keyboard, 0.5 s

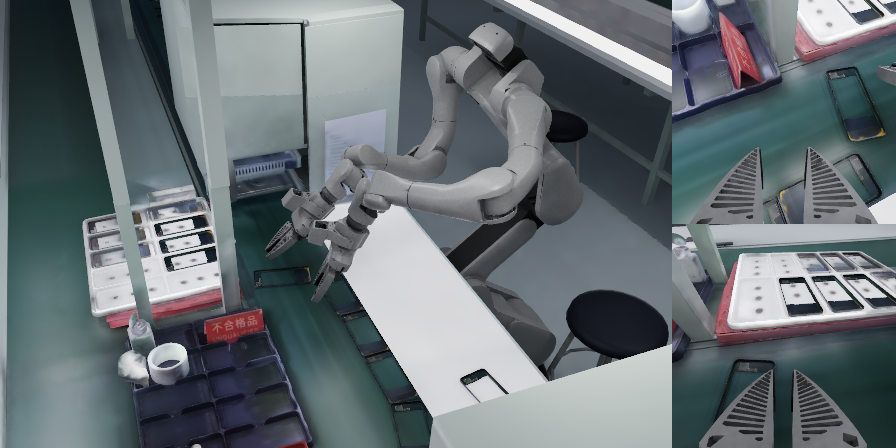R -194 1213 1627, -69 71 -14, -20 0 98, 23. L -50 1186 1419, -41 91 2, 4 0 100, 59. Camera 1273, 0 56 83, 100 0 0

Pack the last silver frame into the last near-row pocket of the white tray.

R> d51 f10 s9 e2 l2 L> d37 r5 s44 e2
